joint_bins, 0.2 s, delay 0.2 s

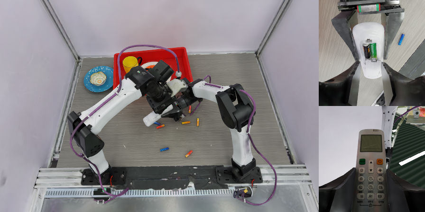R joints 30 120 80 -50 -84 90, 242 37 176, -50 86 -10, -86 -50 0, 47. L joints -46 99 104 -74 5 16, 239 42 218, 17 -32 -93, -89 -45 -1, 36. Camera -176 18 947, 50 3 -86, -1 -100 -4

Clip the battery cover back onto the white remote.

128 128 128 128 128 128 104 128 128 128 128 128 127 102
